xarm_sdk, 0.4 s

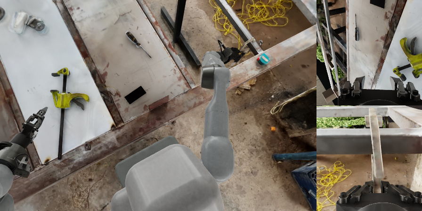R 452 -848 -103, 0 -91 -43, -100 0 0, 17. L 460 241 336, 65 -48 -58, -16 67 -73, 55. Camera 87 -35 1103, 25 -14 -96, -48 -88 0
right.set_servo_cartesian([451.6, -847.9, -102.7, 179.5, -64.8, -89.8])
right.set_gripper_position(162)
left.set_servo_cartesian([459.7, 240.6, 335.7, -128.7, 20.9, -142.5])
left.set_gripper_position(526)

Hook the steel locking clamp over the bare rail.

right.set_servo_cartesian([450.9, -859.6, -104.1, 180.1, -64.9, -90.5])
right.set_gripper_position(0)
left.set_servo_cartesian([459.8, 240.8, 335.6, -128.7, 21.0, -142.4])
left.set_gripper_position(538)
